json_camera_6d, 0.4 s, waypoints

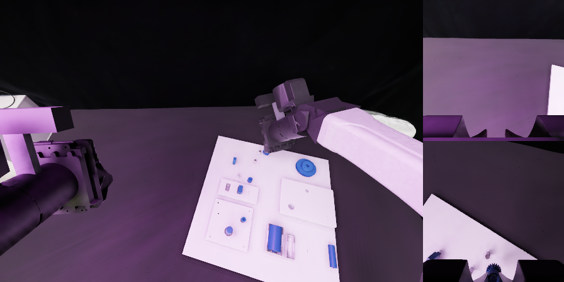R 179 29 556, -13 13 98, 96 -23 15, 13. L -205 74 328, -4 -26 96, 100 -4 3, 25. Camera 547, 0 -54 -84
{"right": {"position": [0.179, 0.029, 0.556], "rotation": [-0.244, -0.965, 0.093, 0.962, -0.228, 0.153], "gripper": 0.013}, "left": {"position": [-0.205, 0.074, 0.328], "rotation": [-0.033, -0.965, -0.261, 0.999, -0.042, 0.030], "gripper": 0.025}}

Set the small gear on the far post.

{"right": {"position": [0.167, 0.020, 0.561], "rotation": [-0.251, -0.965, 0.073, 0.959, -0.238, 0.154], "gripper": 0.000}, "left": {"position": [-0.205, 0.074, 0.328], "rotation": [-0.035, -0.965, -0.261, 0.999, -0.044, 0.029], "gripper": 0.025}}
